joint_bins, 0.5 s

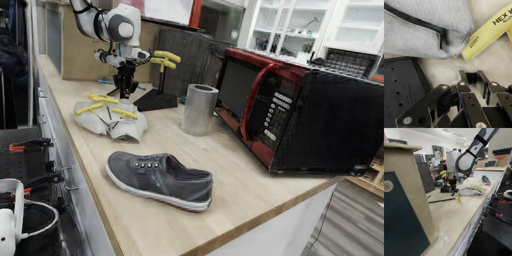R joints 9 17 15 -128 -8 144 11, 505 220 13, 1 -1 -100, -30 96 -1, 21. Camera 144 -657 307, 61 70 -38, 79 -59 18

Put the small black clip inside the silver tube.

128 128 128 128 128 128 128 1
